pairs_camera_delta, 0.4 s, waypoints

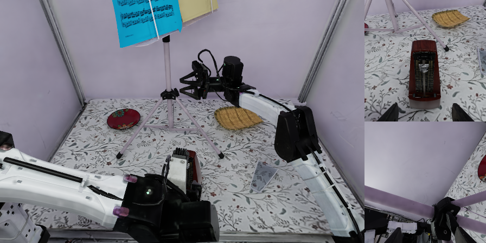R 2 -132 779, -100 5 -5, -2 47 88, 56. L -1 156 537, 21 -19 96, 97 13 -19, 59. Camera 653, -1 -76 -65

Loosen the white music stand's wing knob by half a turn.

R: position x=-16 y=+17 z=+24 rotation rx=-3.2 ry=+1.8 rz=-0.6 grip=-1 | L: position x=+0 y=+0 z=+0 grip=+1
